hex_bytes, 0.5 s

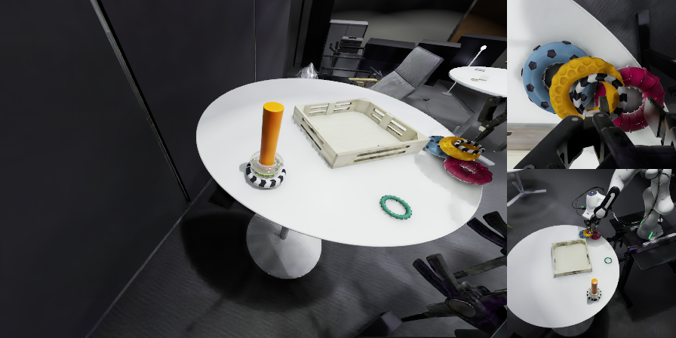R 599 263 354, 1 100 -2, 24 -2 -97, 41. Camera 350, 1 72 69, 100 -1 0

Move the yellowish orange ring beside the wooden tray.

7F87FD7FA800800800879
